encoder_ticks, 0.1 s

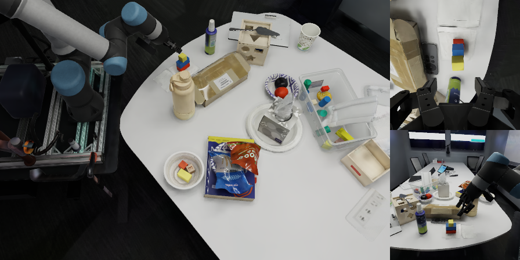R joints -179 -98 148 -167 -76 -217, 385 203 169, 44 26 -86, -64 76 -10, 59. Camera 421 -687 1116, 3 46 -89, 100 -6 0
16,930,3733,146,1184,-422,59

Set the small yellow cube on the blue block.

8,899,3729,178,1191,-427,60
